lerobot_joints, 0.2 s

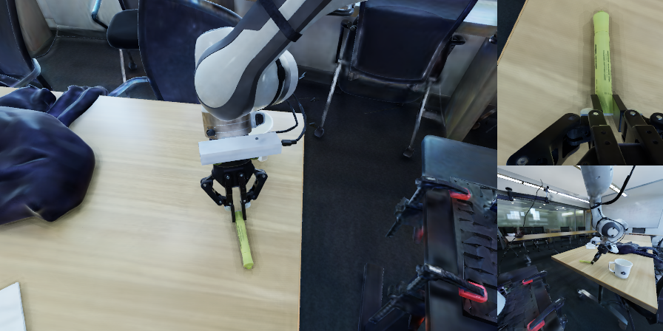R joints -17 45 16 -104 18 129 42, 564 66 19, -25 44 -86, 87 50 0, 18. Camera 440 391 564, 20 -63 -75, -95 -31 1
{"j1.pos": -16.7, "j2.pos": 44.5, "j3.pos": 15.6, "j4.pos": -104.3, "j5.pos": 17.9, "j6.pos": 128.8, "j7.pos": 41.9, "grip.pos": 20}

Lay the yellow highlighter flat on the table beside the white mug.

{"j1.pos": -16.6, "j2.pos": 44.5, "j3.pos": 15.4, "j4.pos": -104.2, "j5.pos": 17.8, "j6.pos": 128.9, "j7.pos": 41.9, "grip.pos": 0}
